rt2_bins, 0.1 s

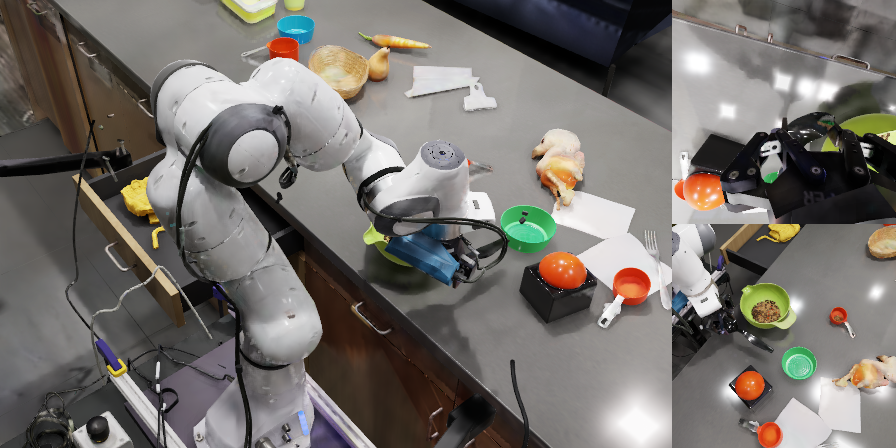R 382 -38 81, 19 5 -98, -19 98 1, 57. Camera -421 -673 1138, 47 56 -68, 77 -64 0

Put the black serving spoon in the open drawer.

0 128 128 128 128 128 128 206
